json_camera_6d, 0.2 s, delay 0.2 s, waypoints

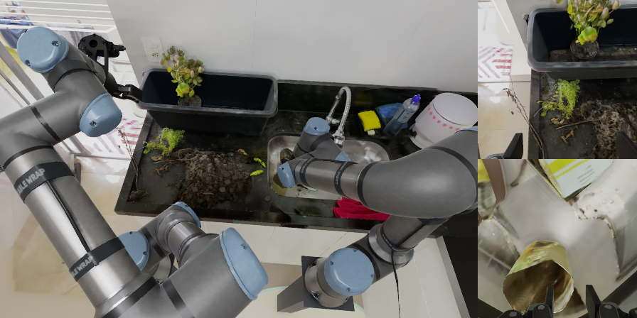R 209 94 1102, -16 65 74, 60 66 -46, 35. L -331 -172 759, 0 4 100, 100 10 -1, 88. Camera 993, 1 -54 -84
{"right": {"position": [0.209, 0.094, 1.102], "rotation": [0.787, -0.370, 0.494, 0.596, 0.661, -0.455], "gripper": 0.035}, "left": {"position": [-0.331, -0.172, 0.759], "rotation": [0.098, -0.994, 0.043, 0.995, 0.098, -0.009], "gripper": 0.088}}

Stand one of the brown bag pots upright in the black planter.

{"right": {"position": [0.206, 0.118, 1.126], "rotation": [0.785, -0.371, 0.496, 0.599, 0.660, -0.453], "gripper": 0.033}, "left": {"position": [-0.331, -0.172, 0.759], "rotation": [0.098, -0.994, 0.042, 0.995, 0.098, -0.009], "gripper": 0.088}}
